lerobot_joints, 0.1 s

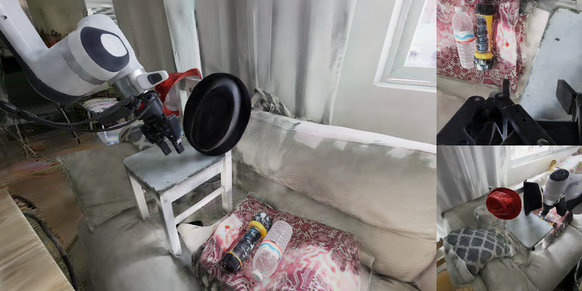R joints 54 29 -44 -146 -19 172 28, 478 13 385, 18 -34 -92, -4 94 -35, 57. Camera 160 -414 658, 68 57 -46, 62 -79 -6
{"j1.pos": 54.3, "j2.pos": 29.0, "j3.pos": -44.1, "j4.pos": -145.7, "j5.pos": -18.6, "j6.pos": 172.4, "j7.pos": 28.5, "grip.pos": 65}

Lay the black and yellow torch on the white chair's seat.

{"j1.pos": 35.8, "j2.pos": 34.0, "j3.pos": -36.2, "j4.pos": -147.9, "j5.pos": -20.7, "j6.pos": 187.2, "j7.pos": 21.2, "grip.pos": 65}
